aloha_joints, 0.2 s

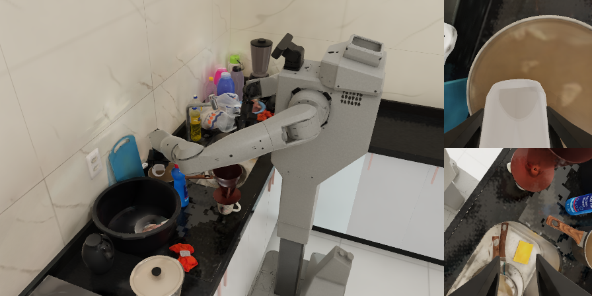R joints -37 -60 53 139 2 -30 70, 325 -62 485, -1 51 -86, 81 51 29, 34. L joints 71 34 -95 -72 35 46 36, 702 115 296, 18 -19 -96, -92 -37 -10, 55. Camera -195 1475 1504, 31 -76 -56, -93 -38 0
[1.247, 0.601, -1.653, -1.261, 0.614, 0.806, 0.629, 0.61, -0.650, -1.041, 0.922, 2.420, 0.041, -0.520, 1.213, 0.37]

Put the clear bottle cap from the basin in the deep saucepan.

[1.237, 0.595, -1.655, -1.248, 0.612, 0.796, 0.624, 0.15, -0.650, -1.041, 0.922, 2.420, 0.041, -0.520, 1.213, 0.38]
